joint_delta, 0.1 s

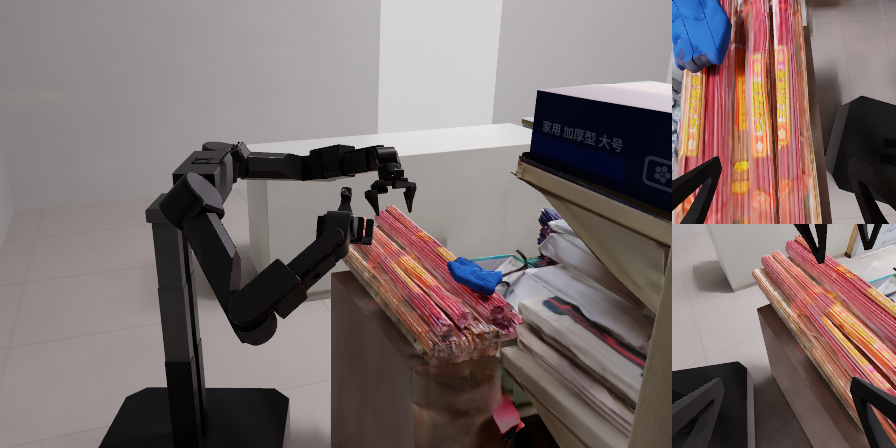R joints -46 45 29 -103 -91 39 69, 512 -137 -76, 13 86 -49, 99 -15 -1, 99. L joints 79 -30 -64 75 85 -31 -78, 650 78 -82, 15 -50 -85, -96 -28 -1, 99. Torso joints 100. Base. Camera 502 -1680 516, -1 94 -34, 100 1 0

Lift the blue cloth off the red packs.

B508494504
